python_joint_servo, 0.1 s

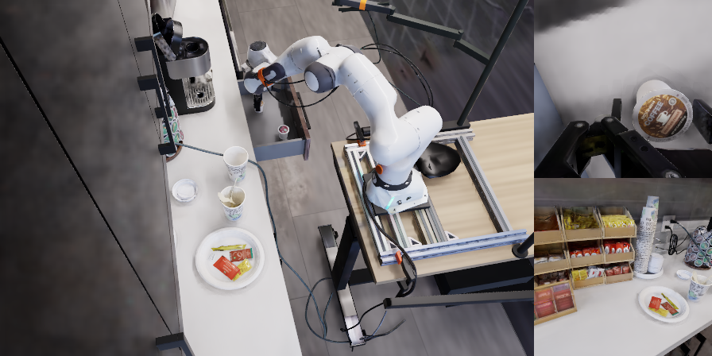R joints -62 71 4 -69 -5 140 -43, 364 -632 -129, 1 -1 -100, 26 96 -1, 67. Camera 563 839 1484, -9 -55 -83, -99 16 0
arm.servo_j([-1.090, 1.233, 0.065, -1.197, -0.084, 2.442, -0.747])
arm.gripper.move(0.067)

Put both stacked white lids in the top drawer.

arm.servo_j([-1.089, 1.226, 0.063, -1.205, -0.085, 2.442, -0.746])
